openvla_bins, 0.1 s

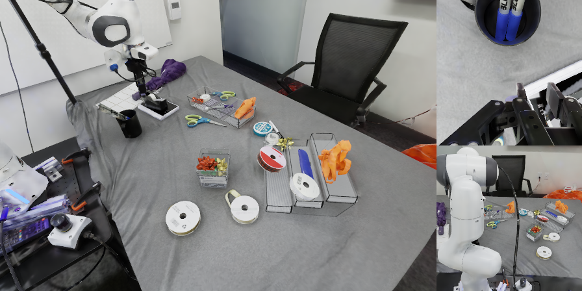R -317 -211 920, -6 73 68, -40 -64 66, 30. Camera 599, -8 -73 -68

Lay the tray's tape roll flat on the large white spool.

137 125 133 131 129 122 87
